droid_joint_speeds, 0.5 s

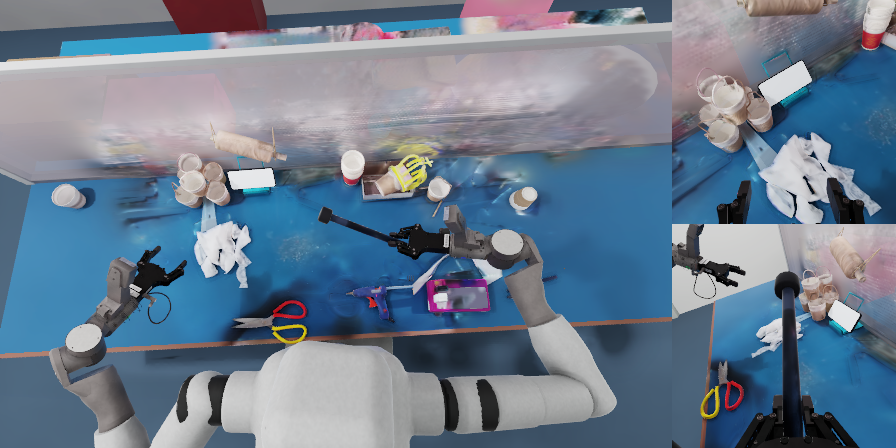R joints -3 72 -4 -113 65 19 57, 344 -144 271, 14 95 -27, 94 -21 -26, 17. L joints 57 33 -72 -127 -34 30 -58, 297 436 253, 79 -32 -53, -45 -88 -14, 70. Camera 137 -17 1119, 28 2 -96, 1 -100 -2

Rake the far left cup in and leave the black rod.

[0.00, 0.00, 0.00, 0.00, 0.00, 0.00, 0.00, 1.00, -0.69, 0.23, 0.80, 0.10, 0.54, -0.80, 0.26, 0.00]
